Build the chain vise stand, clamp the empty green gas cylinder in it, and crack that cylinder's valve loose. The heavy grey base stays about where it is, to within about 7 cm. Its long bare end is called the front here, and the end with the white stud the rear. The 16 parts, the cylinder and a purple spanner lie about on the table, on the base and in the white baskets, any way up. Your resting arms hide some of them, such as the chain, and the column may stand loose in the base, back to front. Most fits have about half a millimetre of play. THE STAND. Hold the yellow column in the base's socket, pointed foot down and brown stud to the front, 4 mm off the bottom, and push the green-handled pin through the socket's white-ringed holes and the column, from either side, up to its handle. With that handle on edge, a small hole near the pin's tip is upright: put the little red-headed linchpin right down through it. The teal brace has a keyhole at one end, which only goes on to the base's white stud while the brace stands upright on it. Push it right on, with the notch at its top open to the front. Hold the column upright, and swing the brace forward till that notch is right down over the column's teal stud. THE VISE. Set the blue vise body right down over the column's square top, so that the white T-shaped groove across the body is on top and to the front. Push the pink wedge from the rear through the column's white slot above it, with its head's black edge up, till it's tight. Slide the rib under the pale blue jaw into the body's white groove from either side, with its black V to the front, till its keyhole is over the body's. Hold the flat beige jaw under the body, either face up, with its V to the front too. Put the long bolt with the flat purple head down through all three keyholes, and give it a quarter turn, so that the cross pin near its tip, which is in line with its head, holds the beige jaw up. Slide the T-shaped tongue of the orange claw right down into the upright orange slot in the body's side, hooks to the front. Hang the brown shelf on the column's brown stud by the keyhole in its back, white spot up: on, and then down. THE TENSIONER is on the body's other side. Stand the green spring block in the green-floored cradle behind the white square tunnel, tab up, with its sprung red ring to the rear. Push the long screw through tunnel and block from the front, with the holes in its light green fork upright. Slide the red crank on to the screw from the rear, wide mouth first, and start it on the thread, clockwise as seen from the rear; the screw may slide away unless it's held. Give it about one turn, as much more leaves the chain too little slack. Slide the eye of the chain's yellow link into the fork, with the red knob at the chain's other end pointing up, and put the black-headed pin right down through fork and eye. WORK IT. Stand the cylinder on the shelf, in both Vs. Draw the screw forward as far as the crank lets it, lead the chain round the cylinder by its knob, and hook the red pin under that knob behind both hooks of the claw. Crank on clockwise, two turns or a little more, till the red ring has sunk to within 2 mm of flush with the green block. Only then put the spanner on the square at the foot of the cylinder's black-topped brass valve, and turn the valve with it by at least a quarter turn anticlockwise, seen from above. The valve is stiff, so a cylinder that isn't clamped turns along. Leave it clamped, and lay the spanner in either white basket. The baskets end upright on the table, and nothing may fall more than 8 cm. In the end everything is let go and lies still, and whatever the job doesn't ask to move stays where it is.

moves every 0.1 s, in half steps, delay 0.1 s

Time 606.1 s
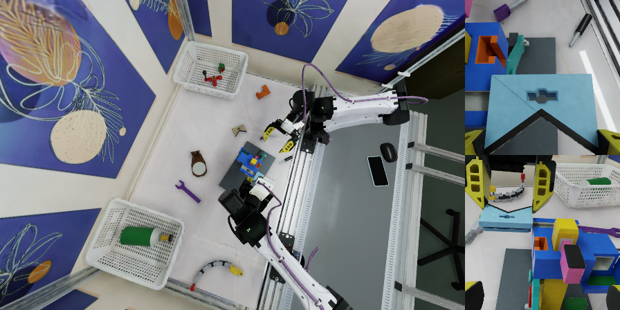C576 R536659295440518422420489559069 L524668261536569563586502449062

hold
L498500500
L496500501
L493500503
L495502503
L495502503
L495500503
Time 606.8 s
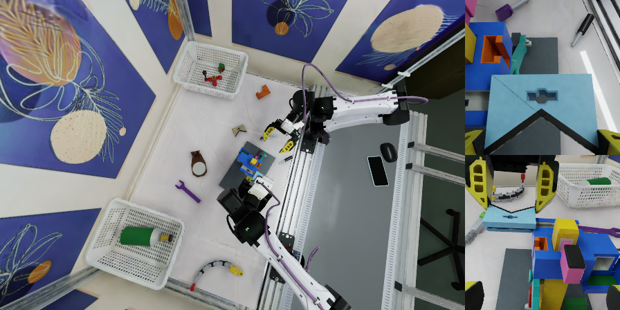C576 R536659295440518422420489559069 L524669261536569563586502449062

L495500503
hold
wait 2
L493500503
L489500506
L489500506
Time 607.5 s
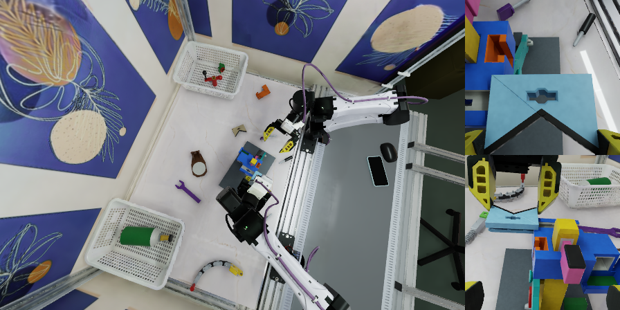C576 R536659295440518422420489559069 L523669262536569563586502449062

L489500506
L489500506
L491500507
L491500507
L491500507
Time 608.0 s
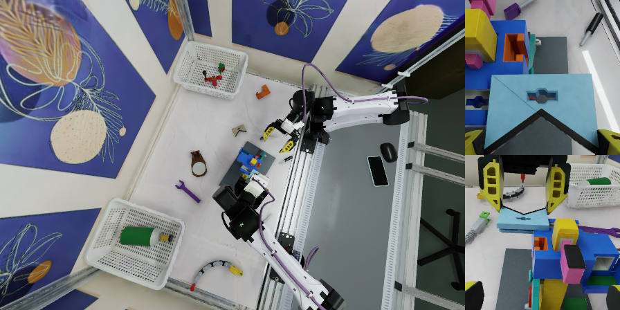C576 R536659295440518422420489559069 L520669264536569563586502449062

L491500505
L489500506
L489500506
L487500506
L485502508
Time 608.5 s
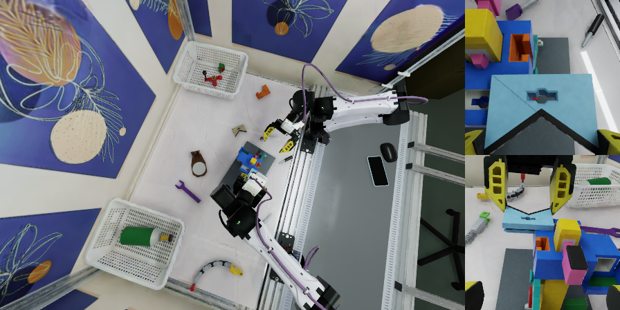C576 R536659295440518422420489559069 L519669265537568563586500449062

L480502509
L480502509
L500500500500500500490
hold
hold
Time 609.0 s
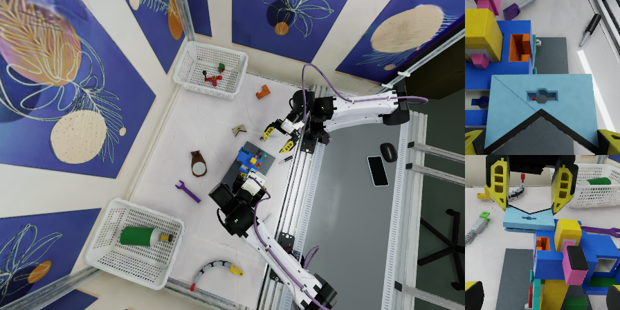C576 R536659295440518422420489559069 L519669265539569561585499448062

hold
L493498505502500502490
L489496506503500505490
L486494512507498507490
L484494512507498507490
L479494515507498507490
L475494518509498508490
L472492520509498508490
L468492521509498510490
L464494524509498510490
L464494524509498510490
L459494528511498510490
L454494531511496510490
L454494531511496510490
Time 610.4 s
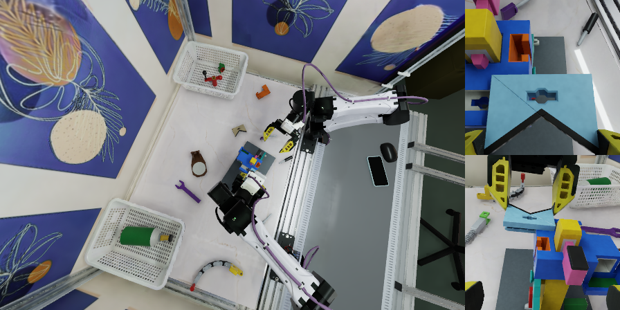C576 R536659295440518422420489559069 L518668265540569560584497446062

L450494534512494512490
L446494536514494512490
L448496536514494512490
L443496539514492512490
L436496542514492512490
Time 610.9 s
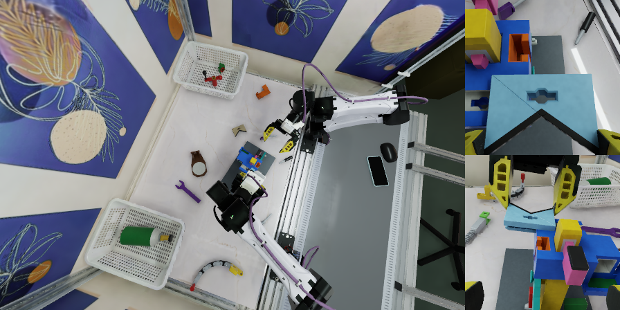C576 R536659295440518422420489559069 L518668265542569558583496445062

L438496543514490512490
L500500500500500500490
hold
hold
hold
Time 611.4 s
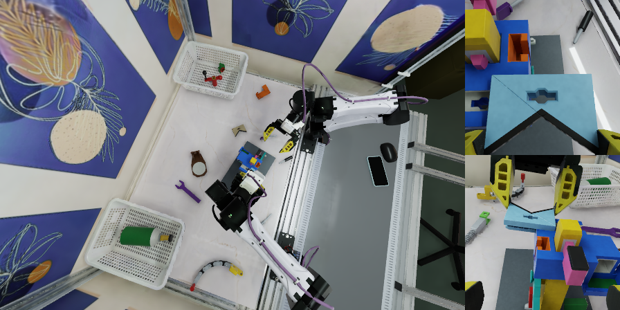C576 R536659295440518422420489559069 L518668265543570557582496443062

L493500503
L491500505
L489500506
L487500508
L484500512
L480500513
L478498513
L475498514506490503490
L473498518511486506490
L468498519513482510490
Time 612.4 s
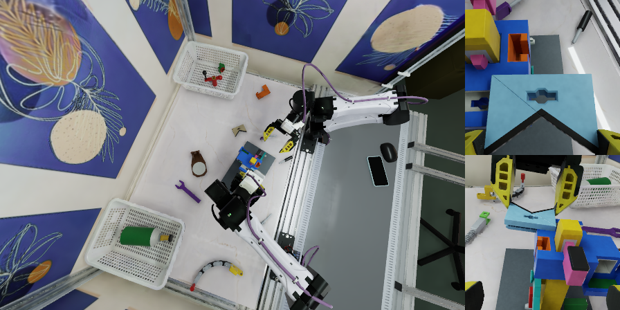C576 R536659295440518422420489559069 L518668265544570557582496443062

L466494521512482512490
L462486520506488511490
L462482522501496508490
L460476522497500508490
L458476523499502508490
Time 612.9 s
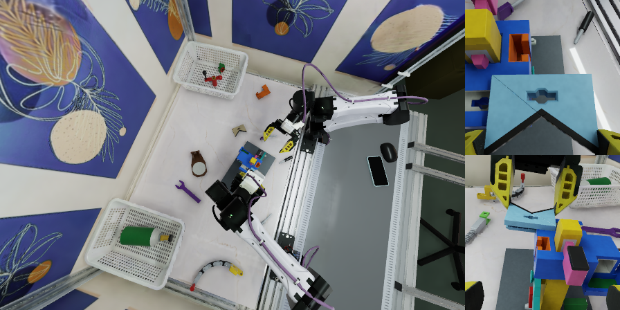C576 R536659295440518422420489559069 L518668265543570557582495443062

L460478524508496511490
L462480522518494515490
L462480524524490516490
L459478528528490517490
L457476529527490519490
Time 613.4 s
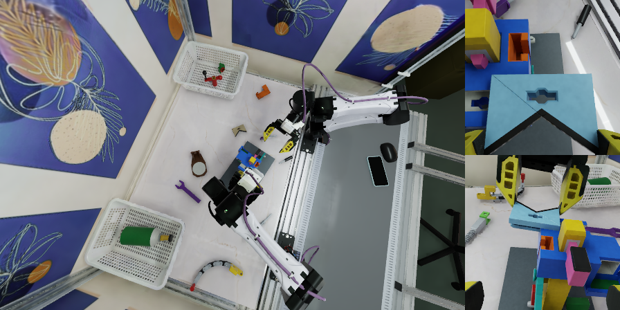C576 R536659295440518422420489559069 L516668265544571554580496440062

L454472531522494516490
L454468531514500514490
L452464533510502512490
L450464532506504511490
L454466533516498513490
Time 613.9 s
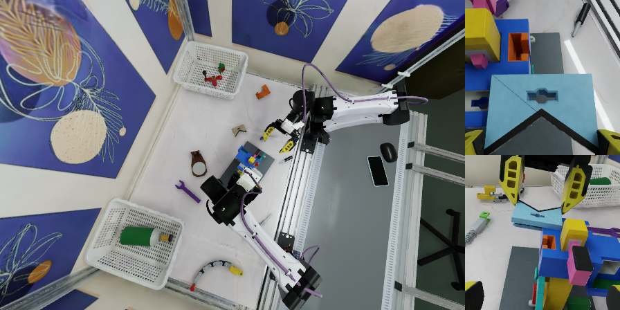C576 R536659295440518422420489559069 L515668266546572552578495438062

L458466534526496512490
L458466532533496509490
L454468535538498506490
L451470537538496506490
L449470540535494508490
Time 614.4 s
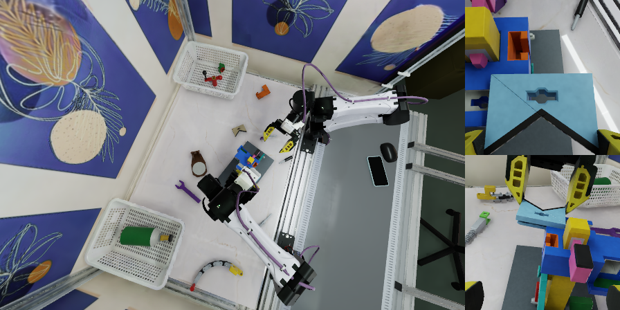C576 R536659295440518422420489559069 L513668265547573550576495435062

L451470541533494509490
L451470541533494511490
L451470541533494511490
L451470541533494511490
L451470541533494511490
L451470541533494511490
L451470541533494511490
L451470541533494511490
L462474532527494506490
L473478526522494502490
L485484520517494497490
L494488513513496492490
L503490509510496487490
L510494504507496485490
L514496502505496483490
L512496502505496483490
L516498501503496480490
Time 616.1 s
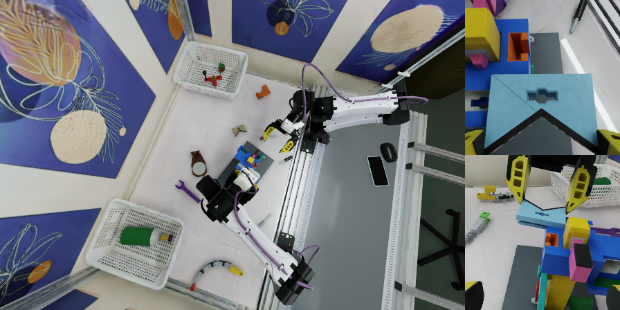C576 R536659295440518422420489559069 L513668265548571551576495435062

L523500498499496480490
L527502494498496477490
L532504491494496475490
L534504489494496475490
L532504491494496475490
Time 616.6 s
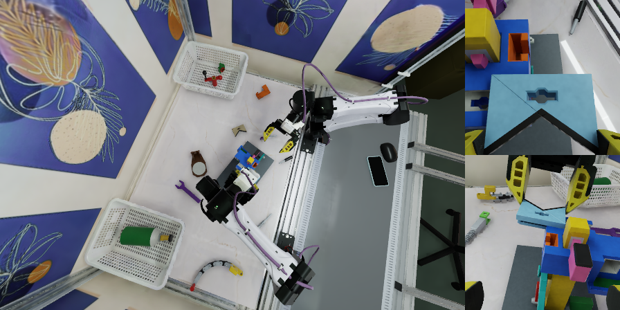C576 R536659295440518422420489559069 L513668265549571551576495435062

L532504491494496475490
L532504491492496476490
L532504491492496476490
L532504491492496476490
L532504491492496476490
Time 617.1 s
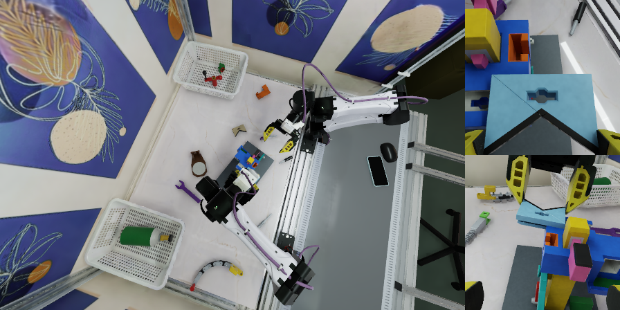C576 R536659295440518422420489559069 L513668265549570552576495435062

L530504489491498478490
L526504488489498482490
L526504488488498484490
L524504488488500486490
L524504488488500486490
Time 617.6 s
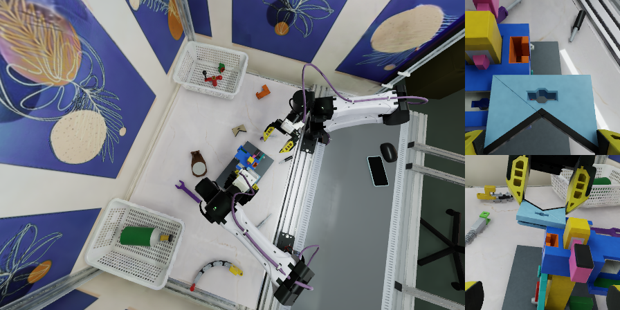C576 R536659295440518422420489559069 L513668265551567554576494436062

L524504488486500486490
L524504488486500486490
L518502491491500492490
L509502495494500497490
L502500498500502502490
L496500501503502507490
L496500501503502507490
L491498505506504511490
L485496508508504515490
L482496509509504518490
L478496513513504520490
L471494514516506525490
L469494517518506527490
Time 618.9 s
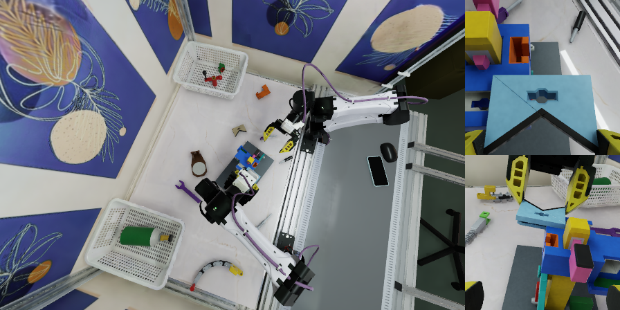C576 R536659295440518422420489559069 L513668265551567555576494436062

L469494517516506527490
L469494517516506527490
L469494517516506527490
L469494517516506527490
L469494517516506527490
L469494517516506527490
L469494517516506525490
L469494517516504525490
L469494515514504525490
L473494516515504523490
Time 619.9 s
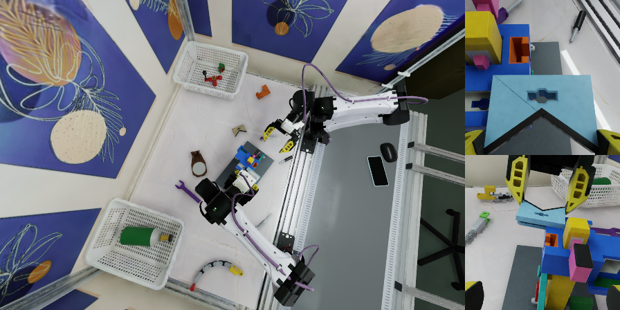C576 R536659295440518422420489559069 L513668265551566555576495435062

L473494516513504522490
L480496511513500518490
L485496508512498516490
L491498505512494512490
L497498504509494508490
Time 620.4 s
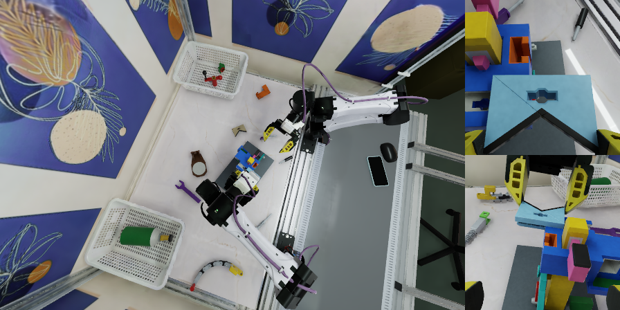C576 R536659295440518422420489559069 L513668265549567556576500434062

L497498504506494503490
L502498502502492498490
L506498499503490496490
L506498499503490494490
L506498499501492494490
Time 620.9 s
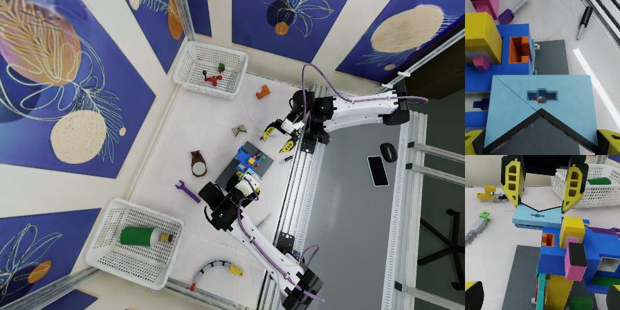C576 R536659295440518422420489559069 L514669264546566559576505436062

L509498497499494494490
L511498498499494494490
L509498497499494492490
L507498497497496491490
L507496497497496491490
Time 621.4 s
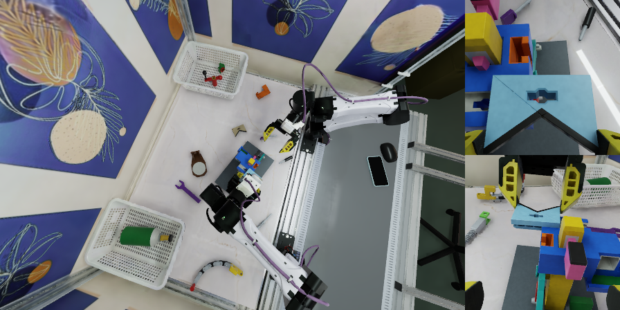C576 R536659295440518422420489559069 L515669264544566561578506437062

L507496497497496493490
L507496497497496491490
L507496497497496493490
L507496497499498494490
L506498499499498494490
L506498499499498494490
L506498499
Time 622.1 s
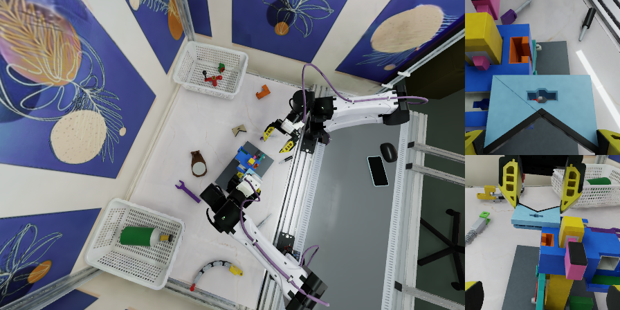C576 R536659295440518422420489559069 L515669264544566561578505438062

L504498499
L504498499
L504498501
L504498501
L504498501
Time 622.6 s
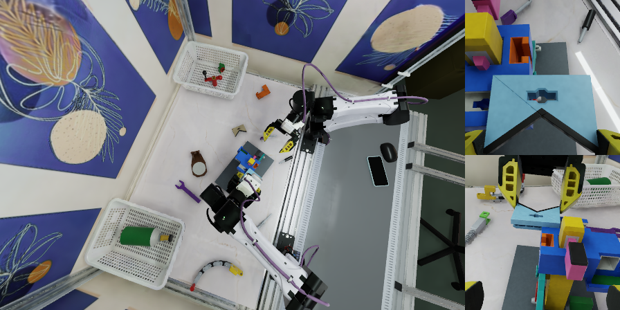C576 R536659295440518422420489559069 L515669264545565561579504438062

L502498498
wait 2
L504498501
L504498501
hold
L500500500502502502490
L498500502503504505490
L498500502503504505523
L498500502503504505523
L498500502503504505521
L492508497499502508500
L490510496497502508500
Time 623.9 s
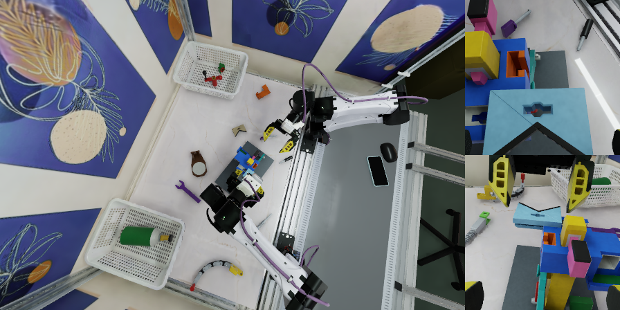C576 R536659295440518422420489559069 L516667265547562563578505437084

L490510496495500507500
L497506506494498511500
L502504514495496515500
L503500521495496517500
L499500518496494513500
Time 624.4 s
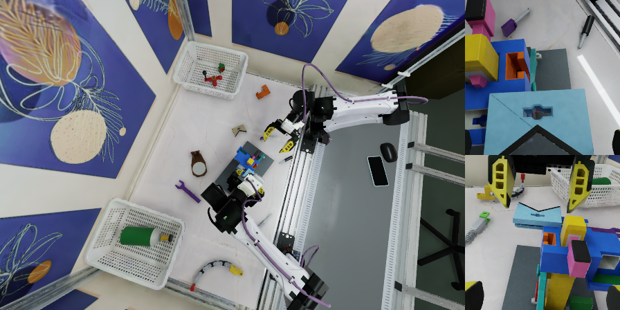C576 R536659295440518422420489559069 L517667266545564562577508436084

L493504517496492512500
L490506515496490512500
L493504517496490513500
L495500519498492514500
L494500521498490514500
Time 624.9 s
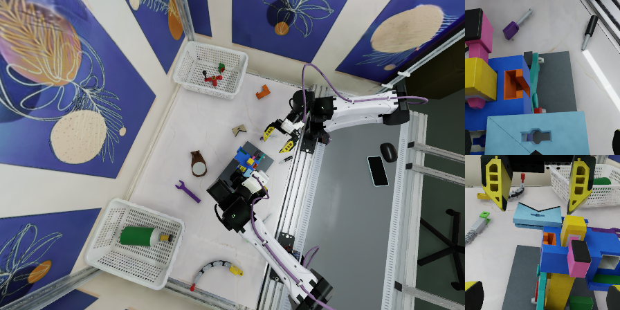C576 R536659295440518422420489559069 L519666268542566562576512436084

L489504516496490512500
L488506510496490510500
L485506508497492508500
L485506506497492506500
L487506506497494506500
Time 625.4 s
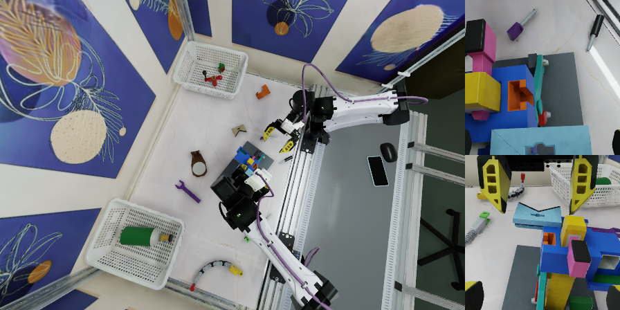C576 R536659295440518422420489559069 L519666270539568562576514437084

L487506506497494506500
L489504504497494504500
L493504505
L495502503
hold
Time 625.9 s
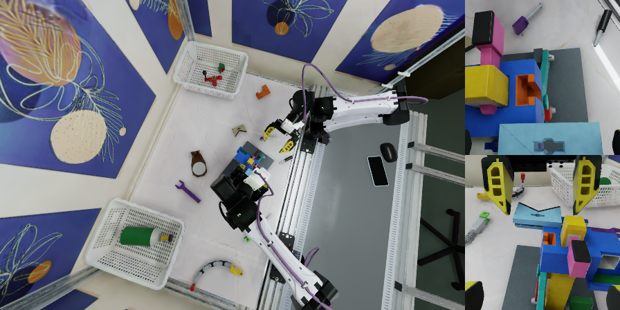C576 R536659295440518422420489559069 L518666270535569563578515439084

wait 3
L498502502
L493504503
L491504507
L487504508
L484502512
L482502513
L479502515
L482502513
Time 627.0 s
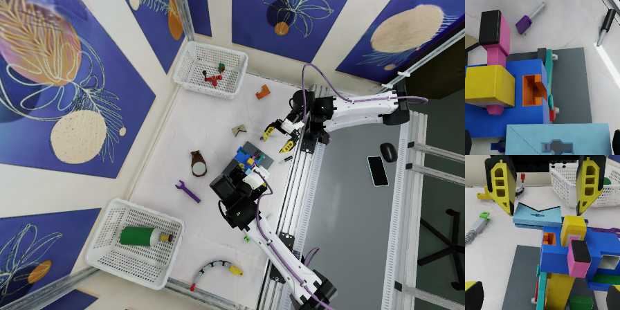C576 R536659295440518422420489559069 L517666271535570563578515440084

L480502513
L480504513
L479504515
L480504513
L478504513
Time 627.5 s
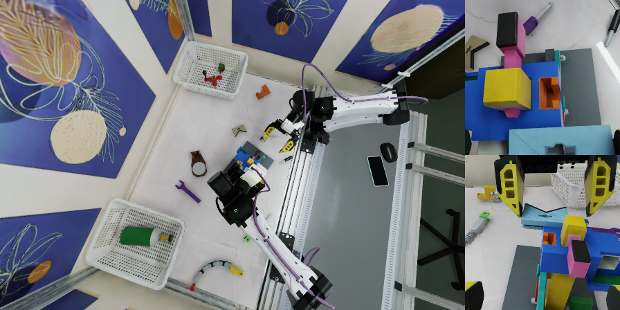C576 R536659295440518422420489559069 L515666274535569563578516440084

L478504513
L478506511
L478506511
L479508507
L477508506
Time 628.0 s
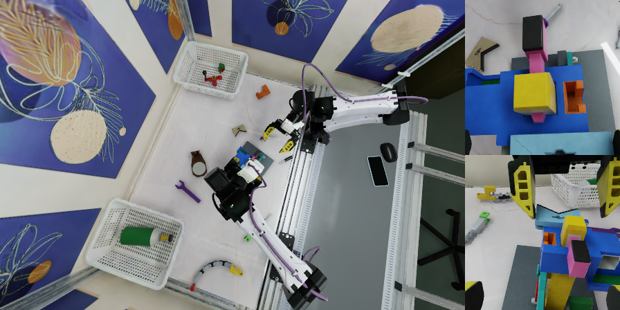C576 R536659295440518422420489559069 L512665277534569564578518440084

L482508501
L486508498
L491508494
L493508495
L493508495
L493508495
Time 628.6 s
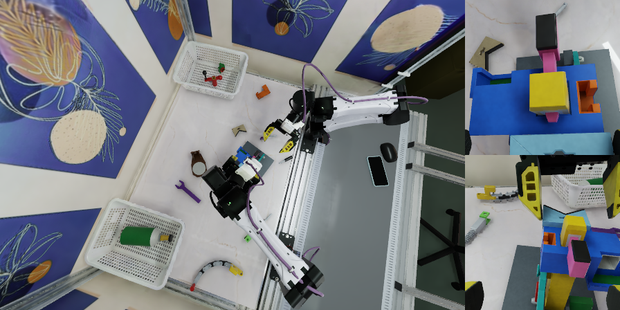C576 R536659295440518422420489559069 L510665278534569564578518440084

L493508495
L498506498
hold
L504498501
L504496503
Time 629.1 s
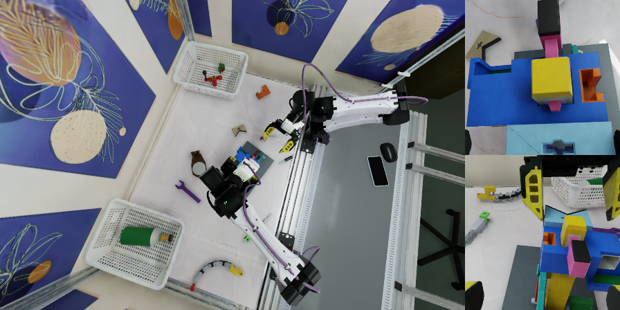C576 R536659295440518422420489559069 L509667277535570562578515439084

L504496503
L502496502
L502498502
hold
hold
hold
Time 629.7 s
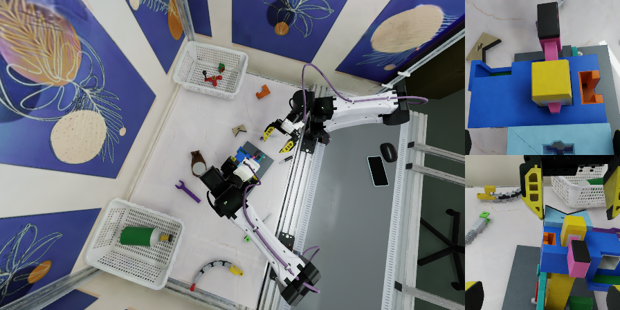C576 R536659295440518422420489559069 L509666277535570563578516439084

hold
R491498503499504492523 L498486486
R485496508497508483523 L497472469
R471494514494514473512 L490458460498494500500
R463490518490520464500 L485448457494486497500
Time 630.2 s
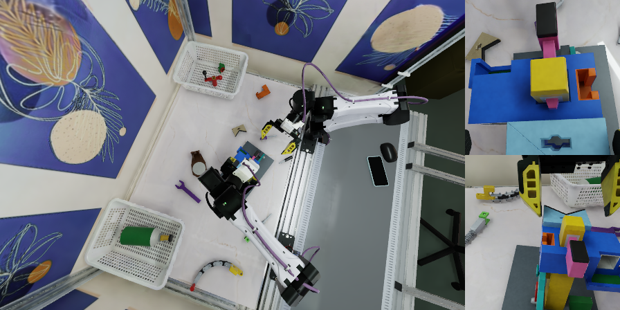C576 R535658296440518422420491560092 L508665276536570562578514439084

R456498523489524454500 L487450469491476492500
R455504525488528447500 L487458480488466488500
R455506527487530445500 L490470488484458485509
R457512529487532443500 L485472491482452485509
R461516528487532445500 L479472494482446487505
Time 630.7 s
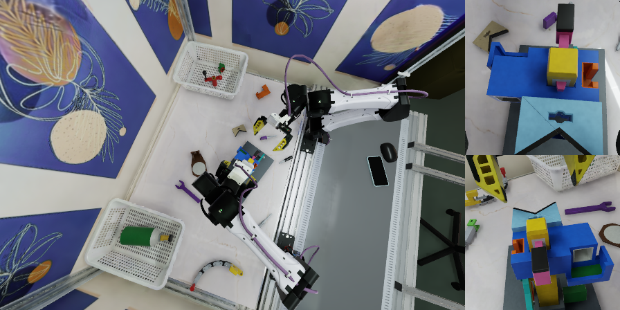C576 R526656299436530429429513569092 L505661273533570563587504450090

R465516529488532447500 L474468500484444489500
R467520529488532449500 L471466503485442490500
R469522529490532450500 L466464507487442492500
R469524529490532450500 L464462510491442492500
R471524530492532452500 L465460515493442495500
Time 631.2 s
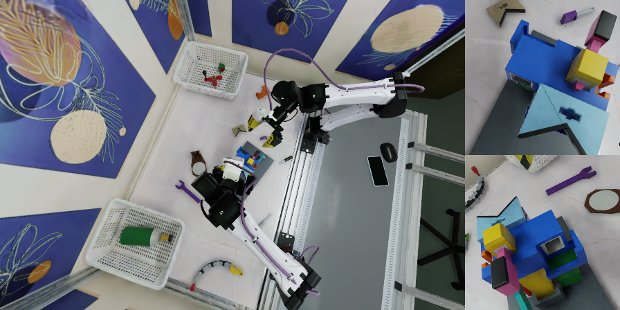C576 R519658304435544438449535578092 L502660273525574562597485479093

R472528532492534452500 L465460515497442495500
R472530532492536450500 L465456517499440496500
R472534534492538448500 L463454516501440496500
R474536536492538448500 L461450516503440494500
R478538537494540448500 L461448518505440495500
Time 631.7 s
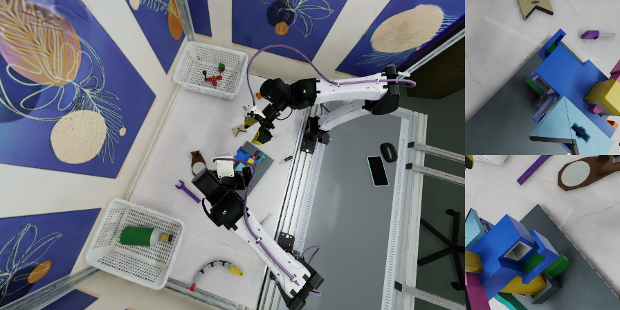C576 R512662309438558448476549584092 L498659274516577562595471511093

R480542537494540448500 L459444518507440497500
R484542538496542451500 L461442518507440497500
R485544540496542451500 L461440518509440497500
R489546541498542449500 L459436518513438496500
R489546541500542449500 L459438516513438496500
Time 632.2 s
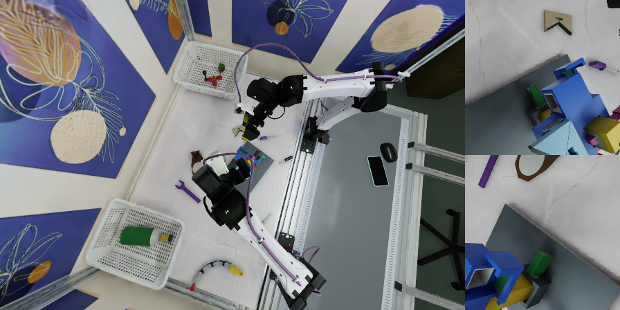C576 R507668315445573459509554584092 L494656277506577563583461540093

R491550541500544449500 L457434515515438496500
R497552542502544450500 L459428516519440497500
R501554543504546450500 L459424518521440497500
R503554543506546450500 L459424516521440497500
R507556544508546451500 L459422516523440498500
